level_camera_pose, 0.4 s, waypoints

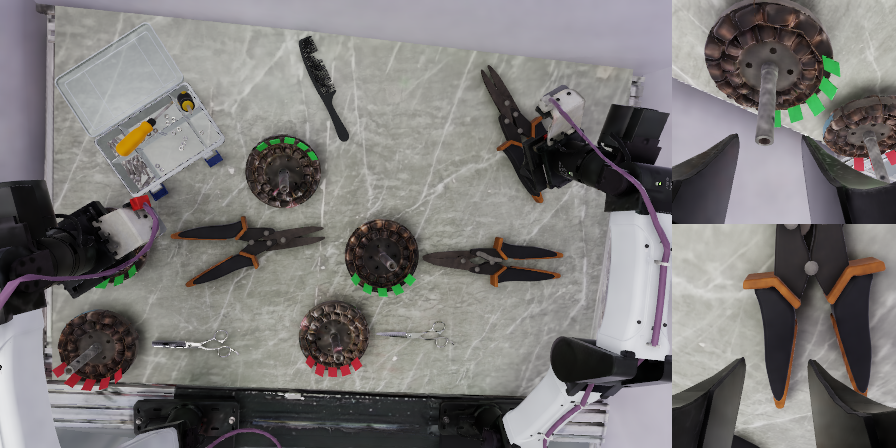R 432 739 32, -17 94 30, 86 0 50, 46. L -331 650 -114, -1 100 0, 51 1 -86, 47. Camera 804, 8 99 -11, 100 -8 0
R608685258483594530586500550046 L417663222499600500551501414047

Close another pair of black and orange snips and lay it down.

R608685258482594530586500550046 L450667222507600501538498408053
